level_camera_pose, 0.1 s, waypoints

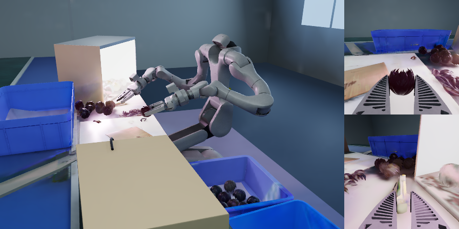R -350 636 2020, -60 39 -70, -76 0 65, 36. L -139 573 1621, -93 34 -14, -15 0 99, 67. Camera 657, 0 34 94, 100 0 0
R413659755440539430424500565036 L465643655407534486485500599067

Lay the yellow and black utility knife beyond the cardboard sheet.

R413646753441540430423500564000 L465643655407535485485501599026
